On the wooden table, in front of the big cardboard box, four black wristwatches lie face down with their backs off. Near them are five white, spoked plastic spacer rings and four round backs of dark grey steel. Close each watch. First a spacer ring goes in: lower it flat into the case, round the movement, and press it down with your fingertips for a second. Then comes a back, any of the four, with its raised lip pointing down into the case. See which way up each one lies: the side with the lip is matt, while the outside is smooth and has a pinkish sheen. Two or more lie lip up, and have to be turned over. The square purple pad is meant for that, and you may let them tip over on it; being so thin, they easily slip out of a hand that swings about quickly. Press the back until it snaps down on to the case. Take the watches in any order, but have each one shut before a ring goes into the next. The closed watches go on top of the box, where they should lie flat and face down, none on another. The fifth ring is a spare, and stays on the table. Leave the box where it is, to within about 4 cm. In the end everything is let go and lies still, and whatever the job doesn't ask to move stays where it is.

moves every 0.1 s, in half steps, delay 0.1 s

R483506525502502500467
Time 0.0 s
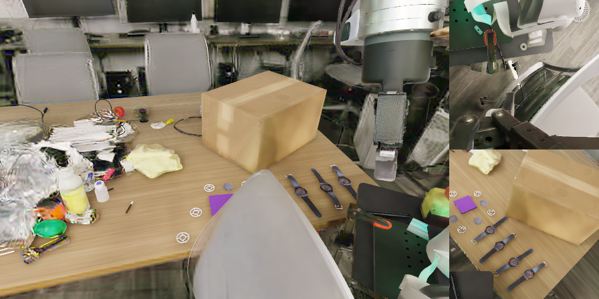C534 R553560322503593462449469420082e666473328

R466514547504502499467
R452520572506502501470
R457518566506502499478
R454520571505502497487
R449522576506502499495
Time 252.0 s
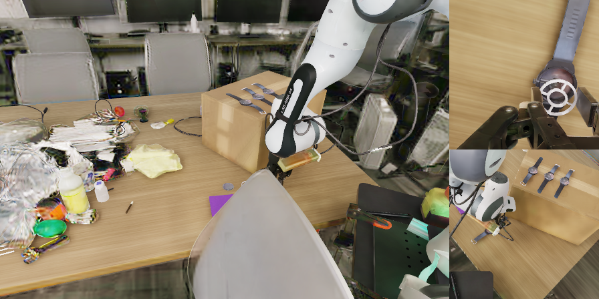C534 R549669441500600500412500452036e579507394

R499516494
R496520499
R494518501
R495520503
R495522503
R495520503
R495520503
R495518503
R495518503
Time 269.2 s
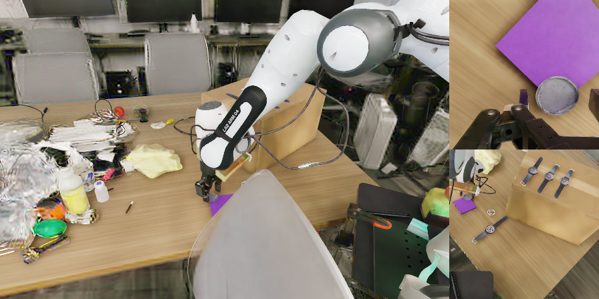C534 R492672432499600501442500419058e560526383

R503480497528500538500
R512484491529500542500
R516482488529500542500
R516478490529500544500
R515480492529502542500
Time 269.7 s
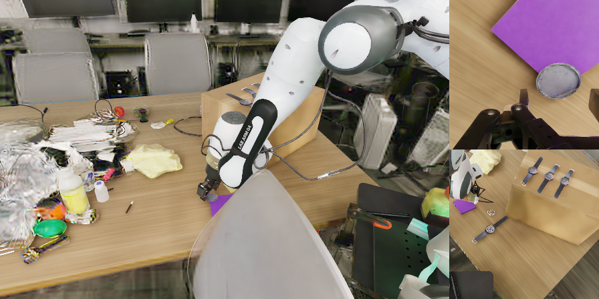C534 R489672434477596516443500418058e560525382

R511488495528502540500
R511500495519502528500
R509508496513502518500
R508508498506502509500
R505506503503502505500
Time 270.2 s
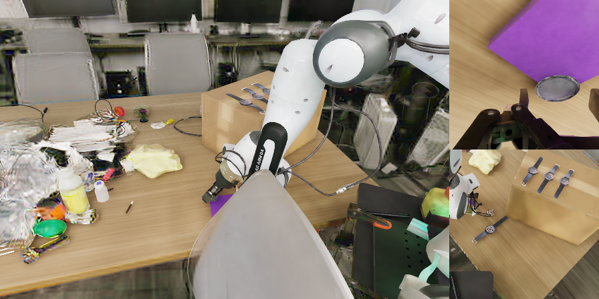C534 R490672433458586530443500418058e558530381

R503504503503504505500
R501502506503504505500
R501500506503504505500
R499498506503504505500
R499496506503504505500
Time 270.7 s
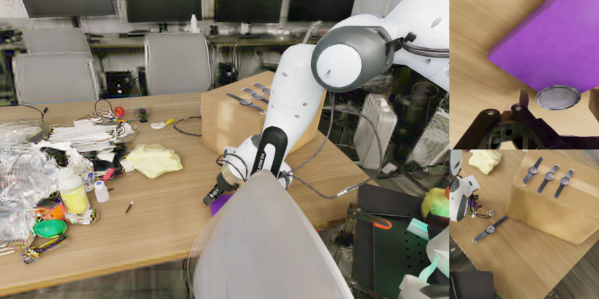C534 R491674433457585530443500418058e558532381

R499494504
R501496504
hold
hold
hold
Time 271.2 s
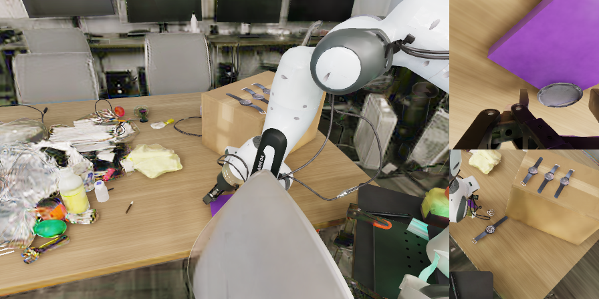C534 R491674433456584532442500419058e558532381

hold
R502498500500498498460
R502498500500498498460
R502498500500498498460
R501498498500498498460
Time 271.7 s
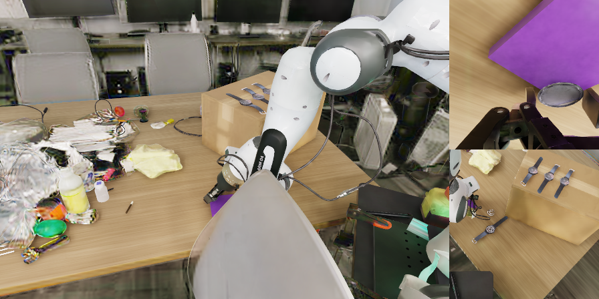C534 R491674433456584532442500419044e557533381

R501498498500498498460
R501498498500498498460
R501470498500498498460
R503442497
R505442495489512499490
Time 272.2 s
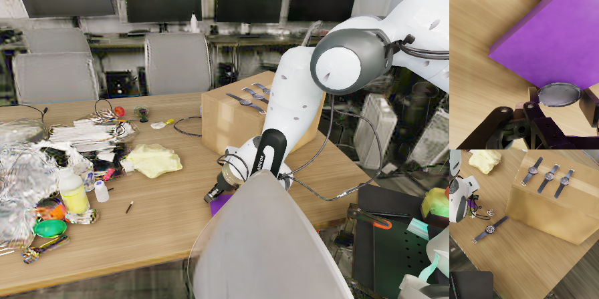C534 R490673434455584532442500419042e558532381

R508452492479526499490
R514468488469538499490
R512480483465544500490
R514488480463546501490
R512490483462546503490
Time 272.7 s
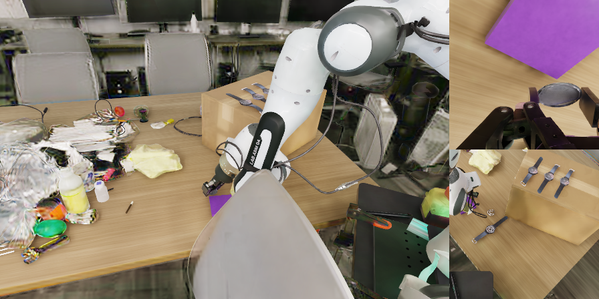C534 R490667434460587530429492430042e559524381

R513490485462548503490
R511490487462548505490
R510488489464548505490
R507488488464548505490
R505488486464548505490
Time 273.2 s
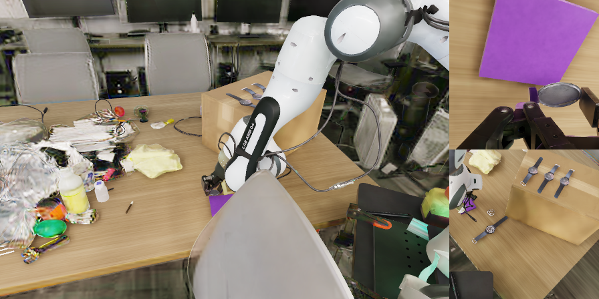C534 R493667432466591523413479455042e562521383

R501488487463548507490
R500486490463548507490
R500486492463548509490
R501486494463550509490
R498486492463550509490
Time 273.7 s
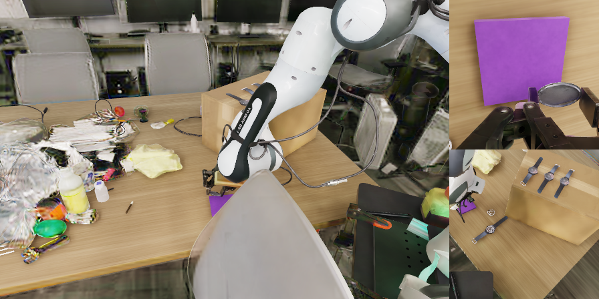C534 R494667430468594514406470486042e565518386

R498486492463548509490
R496486493464546511490
R496486493462546512490
R497486495462546513490
R497484495460546514490
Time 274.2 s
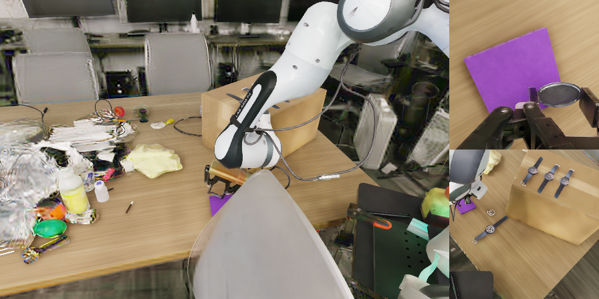C534 R495667428466594504408466518042e570517392

R497486495460546514490
R497488495459544516490
R497490495459544516490
R499494494457542519490
R499494496457542519490
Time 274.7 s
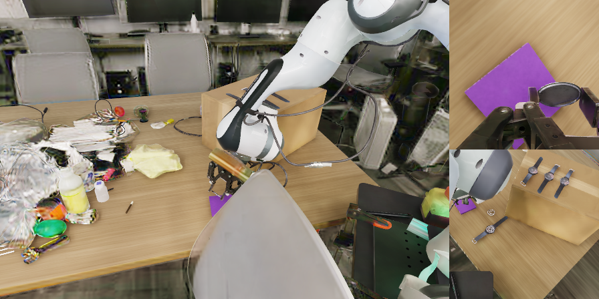C534 R495665427459591494418466545042e578518399

R499494496456540521490
R497492497454538524490
R498490499455536526490
R496490501455534527490
R497488503456532529490
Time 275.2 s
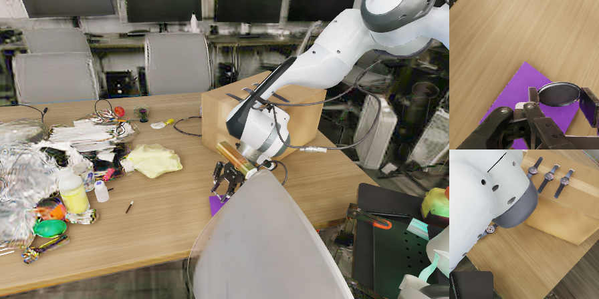C534 R497665424446582481435474572042e592524410

R495488503456530531490
R494486508457528533490
R490486511457528535490
R489484515458524537490
R488484519456522540490
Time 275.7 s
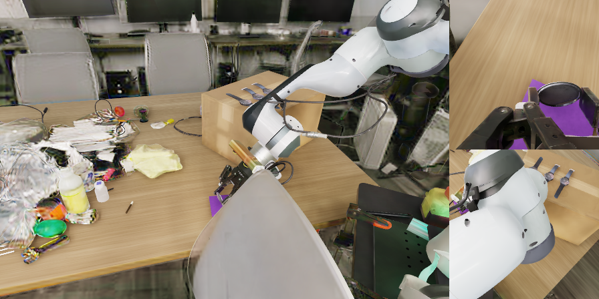C534 R498664420431566470450486586042e608534417

R487486524457522542490
R488488528459522541490
R487500530471520532490
R488508534481516521490
R485512532489514513490
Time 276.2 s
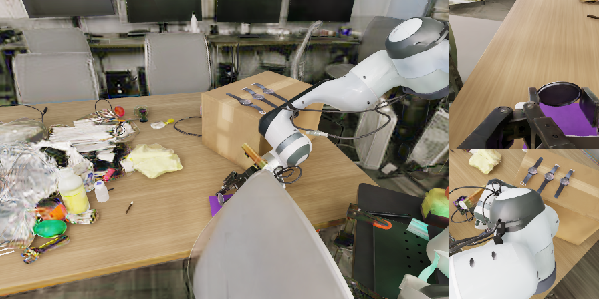C534 R499664419417543463458498591042e620546420

R485510532494510510490
R487508532496508507490e487516497
R492510533496508507490e483512498
R496514532497506505490
R497514530
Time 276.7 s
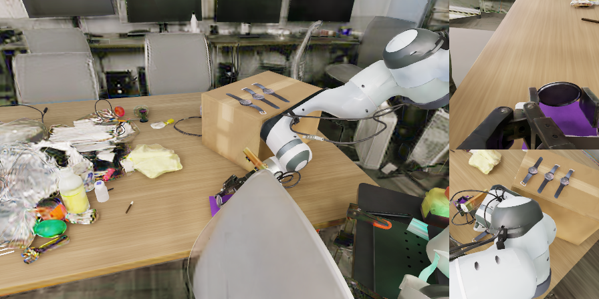C534 R497667419414537464461500592042e621552419

R497510528
R498504527
R498502527
R500502527
R501502522
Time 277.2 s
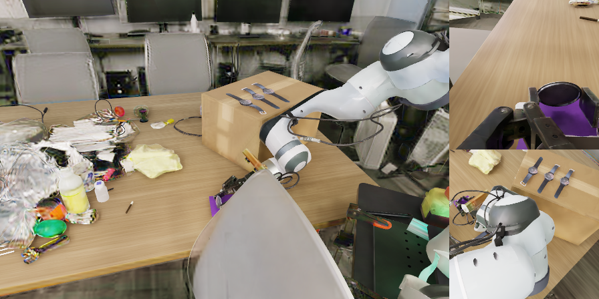C534 R497668420414536464462500592042e619553419

R501502514
R499502506
hold
hold
hold
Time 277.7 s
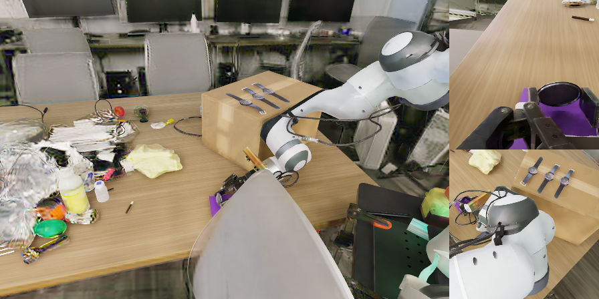C534 R497668423413536466463500593042e619553419

hold
hold
hold
R502500500500502500514
R502498500500502500513
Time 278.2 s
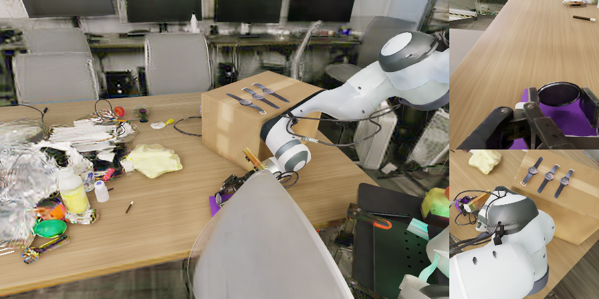C534 R497668423413536465463500593042e618553419

R502498500500500500513
R502498500500500500508
hold
hold
hold
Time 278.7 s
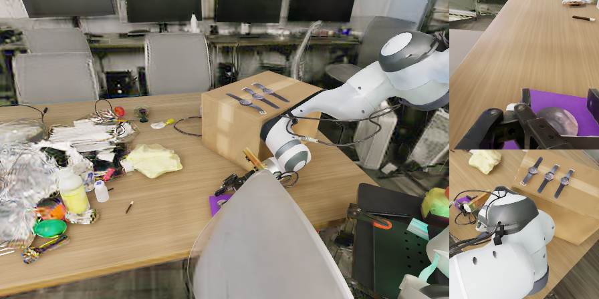C534 R497668423413536466463500593054e618552419

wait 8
R502494500512498489500
R502490500525498477500e469436499
R502484500535494467500e454410497
R503476497540492461500
R503474497541488457500
R505476497540488455500
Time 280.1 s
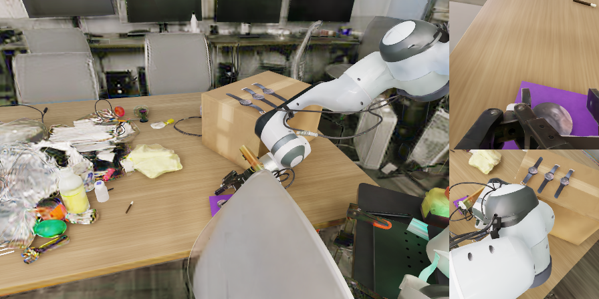C534 R497668423419551472462491592054e615546419

R508478498540486455500
R510480500538486454500
R513484503536486452500
R514484507536486452500
R511480510534484453500
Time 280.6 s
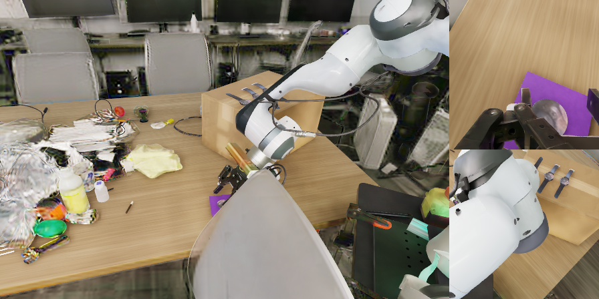C534 R498667422437576481451481585054e599530413

R507478511534482453500
R504478509531480451500
R501476504529480452500
R500478498525478453500
R499482496522476454500
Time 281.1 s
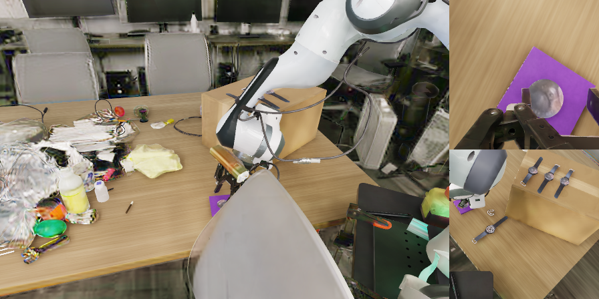C534 R500667425465593492436482574054e574516394

R501492496517476453505
R500500498515476453500
R495514497512480464500
R489526499508486475500
R487538497504490483500
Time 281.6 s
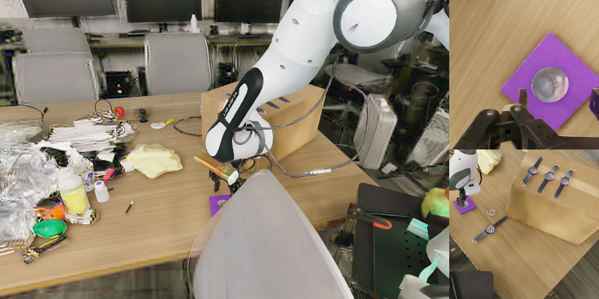C534 R502665424491600499423494564059e559513374

R489540499501492487500
R485538499501492489500
R483532496502492491500
R478528493501492494500
R477528489501494494500
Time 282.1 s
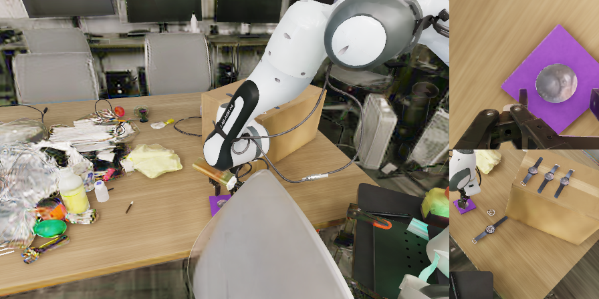C534 R504670426497600500421497562059e556518372

R479522489501494496500
R479516489501494496500
R479512489501494496500
R479508491501494496500
R481508488
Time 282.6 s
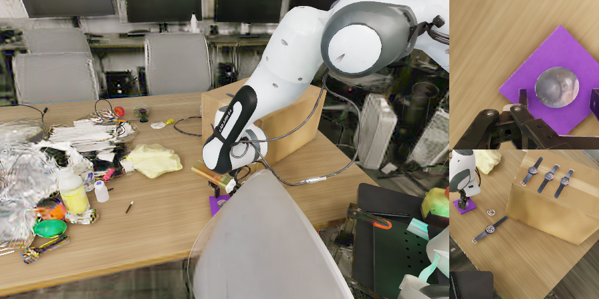C534 R503672426498600501421498561059e555520371

R481508488
R483508490
R488506493
R496504499
hold
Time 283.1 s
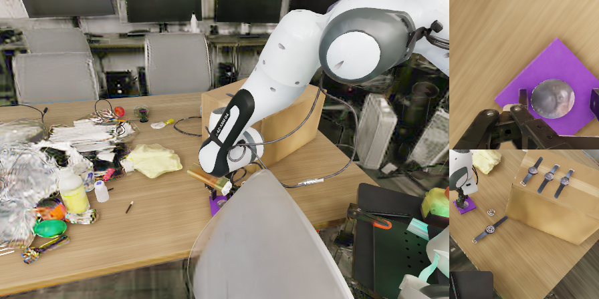C534 R501673424500600501419499559059e554521370

R503500503
hold
hold
hold
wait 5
R500498498499500502460
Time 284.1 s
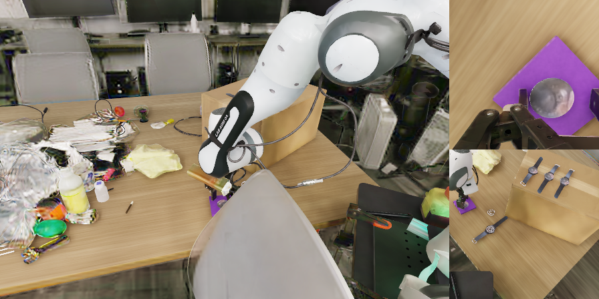C534 R501674425500600501419499559059e554522370

R501496498499500502460
R500496498499500502460
R501498496499500502460
R503500495498500500460
R503498495500500500460
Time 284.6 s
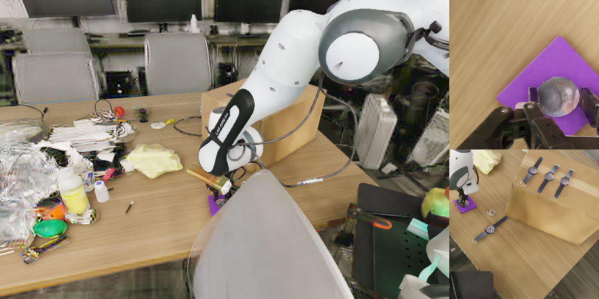C534 R501673425500600501420499560041e554521370

R503486495500500500460
R503472495
R516452500500496500490
R531434507500492500490
R560442518500482500490
R583456529500474498490
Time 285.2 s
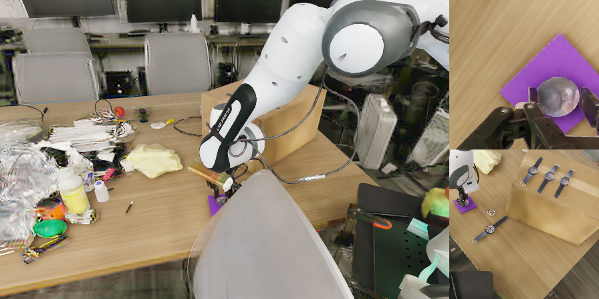C534 R502669425499600501418499558041e556519371

R599474535500468498490
R577484526500474500490
R572490524502474501490
R572492524503470503490
R581492527503466503490
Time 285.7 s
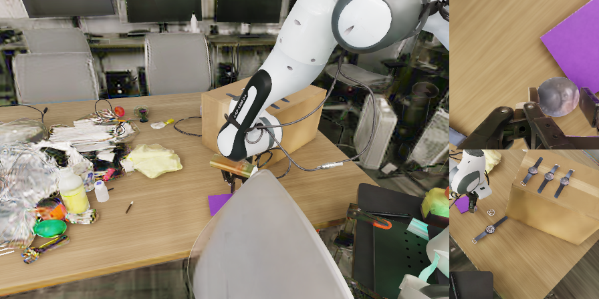C534 R516667430501600499411501546041e561512376

R566490525502472501490
R569488528502472501490
R572488532504470501490
R576488531505468503490
R566490527505474503490
